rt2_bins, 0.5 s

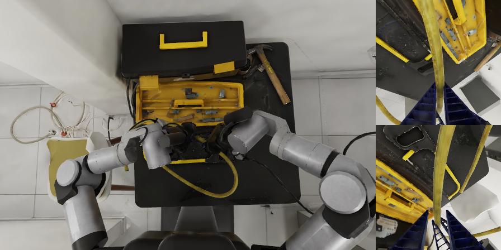R 342 -56 255, -10 36 -93, -80 52 29, 34. L 365 -15 245, 17 -35 -92, 82 -47 33, 13. Camera 307 -31 1200, 10 4 -99, 0 -100 -4

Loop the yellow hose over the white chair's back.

0 129 116 148 128 129 128 163 128 128 128 128 128 128 255
